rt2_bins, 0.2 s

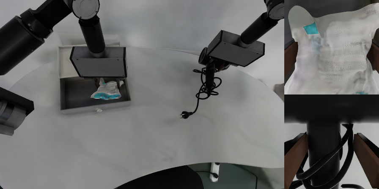R 488 -175 105, 16 -7 -98, -41 -91 0, 44. L 445 246 79, -6 -10 -99, -14 -98 11, 65. Camera 165 241 570, 43 -20 -88, -15 -98 14

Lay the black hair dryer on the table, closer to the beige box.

0 129 162 128 128 128 128 255 129 129 154 128 128 128 166
